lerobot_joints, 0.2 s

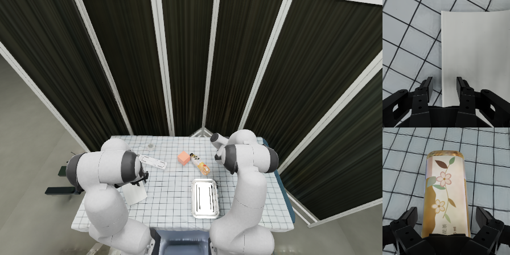R joints -5 32 2 -118 -63 141 84, 580 -360 38, 10 -55 -83, -98 -19 1, 85. L joints -14 10 21 -158 -20 159 132, 341 314 26, -12 -7 -99, -50 87 0, 36. Camera -109 -39 1138, 67 1 -75, 3 -100 1
{"right_j1.pos": -5.2, "right_j2.pos": 32.0, "right_j3.pos": 2.3, "right_j4.pos": -118.5, "right_j5.pos": -62.6, "right_j6.pos": 140.9, "right_j7.pos": 83.9, "right_grip.pos": 100, "left_j1.pos": -13.6, "left_j2.pos": 10.5, "left_j3.pos": 21.3, "left_j4.pos": -158.2, "left_j5.pos": -20.0, "left_j6.pos": 159.4, "left_j7.pos": 131.9, "left_grip.pos": 42}

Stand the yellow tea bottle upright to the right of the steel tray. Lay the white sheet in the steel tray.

{"right_j1.pos": -5.6, "right_j2.pos": 31.9, "right_j3.pos": 2.3, "right_j4.pos": -118.8, "right_j5.pos": -62.8, "right_j6.pos": 142.1, "right_j7.pos": 83.8, "right_grip.pos": 100, "left_j1.pos": -12.9, "left_j2.pos": 10.7, "left_j3.pos": 20.6, "left_j4.pos": -158.0, "left_j5.pos": -20.2, "left_j6.pos": 159.4, "left_j7.pos": 132.1, "left_grip.pos": 43}
